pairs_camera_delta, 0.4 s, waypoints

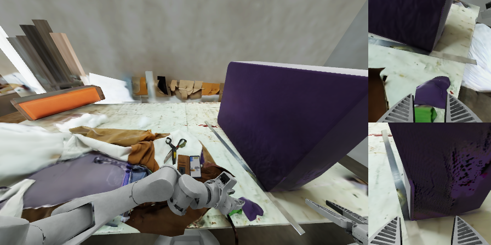R 560 335 424, 6 8 100, 100 5 -6, 71. L 246 347 478, 73 43 53, 40 36 -84, 43. Base. Camera 711, 0 -83 -55

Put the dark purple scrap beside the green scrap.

done
